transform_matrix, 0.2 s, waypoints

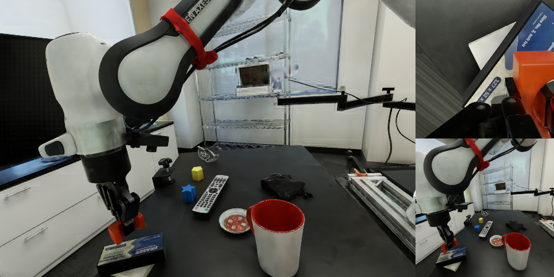R 649 101 93, 0 0 -100, -85 53 0, 17. Camera 400 398 357, 19 -94 -29, -98 -16 -12
matrix: -0.531 -0.847 -0.004 0.649 -0.847 0.531 0.004 0.101 -0.001 0.005 -1.000 0.093; gripper: 0.017

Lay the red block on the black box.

matrix: -0.531 -0.847 -0.001 0.648 -0.847 0.531 0.003 0.102 -0.002 0.002 -1.000 0.093; gripper: 0.000
